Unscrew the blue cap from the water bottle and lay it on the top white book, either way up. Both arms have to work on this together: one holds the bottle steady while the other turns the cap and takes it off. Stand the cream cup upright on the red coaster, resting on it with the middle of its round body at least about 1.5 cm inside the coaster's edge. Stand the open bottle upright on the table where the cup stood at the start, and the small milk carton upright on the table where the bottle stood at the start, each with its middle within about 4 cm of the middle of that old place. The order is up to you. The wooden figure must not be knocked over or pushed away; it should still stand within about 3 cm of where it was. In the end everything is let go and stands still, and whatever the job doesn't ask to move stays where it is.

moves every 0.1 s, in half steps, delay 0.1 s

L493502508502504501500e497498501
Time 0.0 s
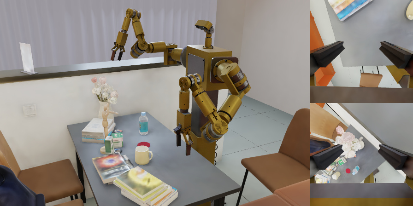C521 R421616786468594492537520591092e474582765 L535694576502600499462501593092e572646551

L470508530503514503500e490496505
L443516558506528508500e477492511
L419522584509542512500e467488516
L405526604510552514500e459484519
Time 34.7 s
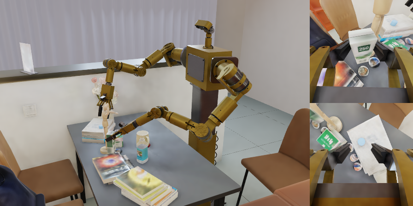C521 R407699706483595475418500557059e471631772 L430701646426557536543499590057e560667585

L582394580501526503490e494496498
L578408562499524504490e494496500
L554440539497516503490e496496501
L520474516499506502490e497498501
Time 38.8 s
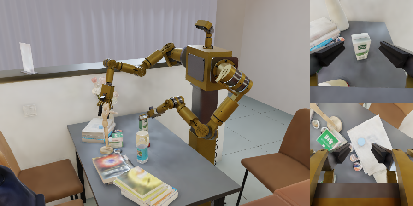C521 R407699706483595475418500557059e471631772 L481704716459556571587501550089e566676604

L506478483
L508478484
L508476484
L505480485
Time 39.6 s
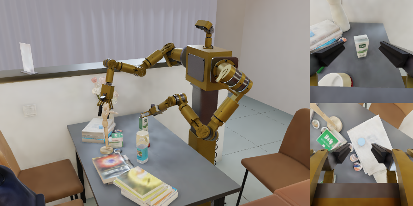C521 R407699706483595475418500557059e471631772 L483699711459556571587501550089e566676601

hold
hold
hold
hold
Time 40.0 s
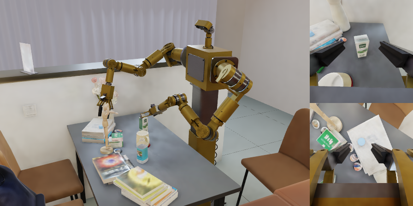C521 R407699706483595475418500557059e471631772 L483699711459556571587501550089e566676601

hold
hold
hold
hold
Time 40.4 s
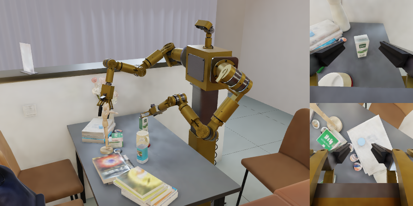C521 R407699706483595475418500557059e471631772 L483699711459556571587501550089e566676601

hold
hold
hold
hold
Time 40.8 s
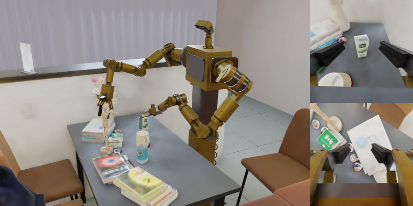C521 R407699706483595475418500557059e471631772 L483699711459556571587501550089e566676601

done
